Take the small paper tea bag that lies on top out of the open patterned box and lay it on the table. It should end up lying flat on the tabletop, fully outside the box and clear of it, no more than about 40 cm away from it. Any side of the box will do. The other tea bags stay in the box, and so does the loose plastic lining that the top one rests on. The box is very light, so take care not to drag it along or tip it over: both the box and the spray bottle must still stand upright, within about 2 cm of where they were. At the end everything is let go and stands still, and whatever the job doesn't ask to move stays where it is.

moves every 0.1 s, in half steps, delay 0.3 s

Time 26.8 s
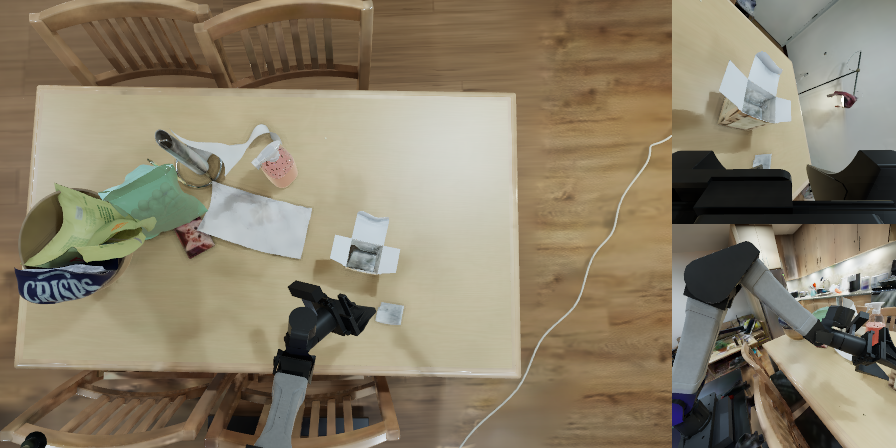C583 R515820243570544556562423484067

hold
hold
hold
hold
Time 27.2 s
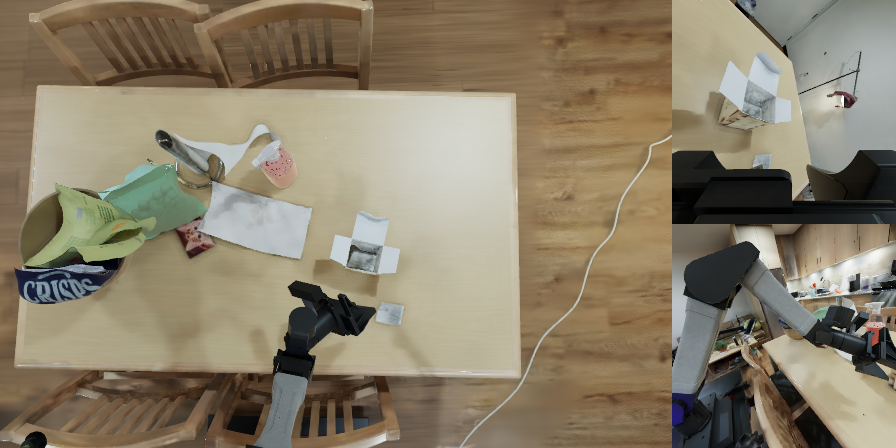C583 R515820243570544556562423484067

hold
hold
hold
hold
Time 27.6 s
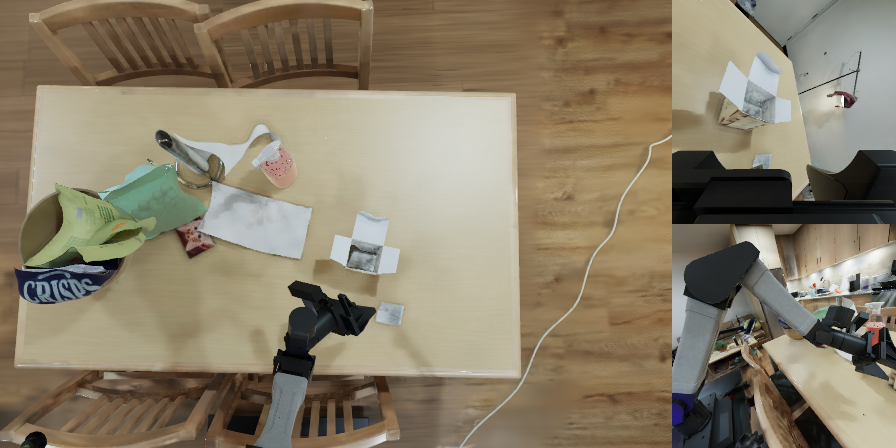C583 R515820243570544556562423484067

done
